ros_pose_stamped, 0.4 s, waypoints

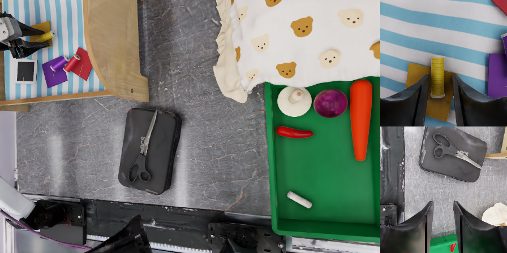R 100 -116 261, 23 60 -77, 92 12 37, 29. L 557 287 113, 36 -62 -70, -93 -29 -22, 32. Camera 301 -349 675, -1 29 -96, 1 -96 -29
right_pose: {position: {x: 0.1002, y: -0.1162, z: 0.2612}, orientation: {x: -0.577, y: -0.743, z: -0.326, w: 0.101}}
right_gripper: {position: 0.0294}
left_pose: {position: {x: 0.5568, y: 0.2870, z: 0.1127}, orientation: {x: 0.718, y: -0.580, z: 0.360, w: 0.139}}
left_gripper: {position: 0.0321}

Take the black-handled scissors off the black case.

right_pose: {position: {x: 0.1002, y: -0.1162, z: 0.2610}, orientation: {x: -0.577, y: -0.742, z: -0.325, w: 0.101}}
left_pose: {position: {x: 0.5562, y: 0.2886, z: 0.1381}, orientation: {x: 0.713, y: -0.581, z: 0.373, w: 0.121}}
left_gripper: {position: 0.0330}
